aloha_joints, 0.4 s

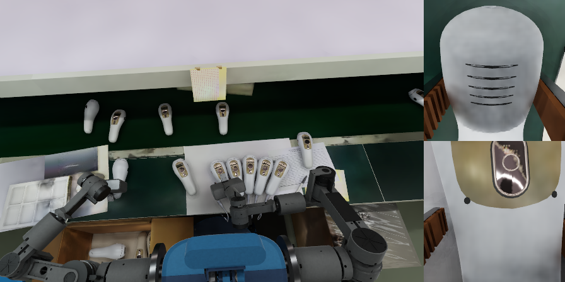R joints -34 93 -94 -155 -88 -99, 359 -35 29, 51 13 -85, 24 -97 0, 63. L joints 6 13 -116 -81 79 140, 351 462 38, 14 1 -99, -1 100 1, 47. Camera 22 14 1124, 46 -1 -89, -6 -100 -2
[0.103, 0.224, -2.026, -1.413, 1.387, 2.439, 0.69, -0.591, 1.621, -1.632, -2.709, -1.545, -1.732, 0.93]

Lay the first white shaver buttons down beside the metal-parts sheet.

[0.103, 0.224, -2.026, -1.413, 1.386, 2.439, 0.89, -0.594, 1.613, -1.640, -2.713, -1.536, -1.729, 0.31]
